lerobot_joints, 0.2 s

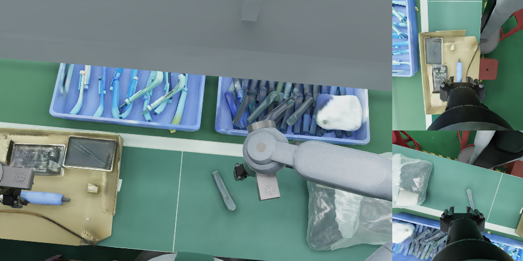R joints -131 -47 91 122 -11 28 -65, 337 -126 106, 3 0 -100, -25 97 -1, 46. L joints 154 -20 -119 -124 3 17 85, 229 454 127, 0 4 -100, -100 -2 0, 48. Camera 115 -4 1154, 31 3 -95, 10 -99 0
{"right_j1.pos": -131.4, "right_j2.pos": -46.7, "right_j3.pos": 90.9, "right_j4.pos": 121.6, "right_j5.pos": -10.9, "right_j6.pos": 27.8, "right_j7.pos": -64.9, "right_grip.pos": 44, "left_j1.pos": 153.6, "left_j2.pos": -19.6, "left_j3.pos": -118.7, "left_j4.pos": -124.4, "left_j5.pos": 2.6, "left_j6.pos": 17.3, "left_j7.pos": 84.8, "left_grip.pos": 47}

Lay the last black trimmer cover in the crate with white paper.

{"right_j1.pos": -132.2, "right_j2.pos": -51.2, "right_j3.pos": 91.9, "right_j4.pos": 127.5, "right_j5.pos": -12.7, "right_j6.pos": 28.0, "right_j7.pos": -64.6, "right_grip.pos": 44, "left_j1.pos": 153.6, "left_j2.pos": -19.6, "left_j3.pos": -118.7, "left_j4.pos": -124.4, "left_j5.pos": 2.6, "left_j6.pos": 17.3, "left_j7.pos": 84.8, "left_grip.pos": 47}
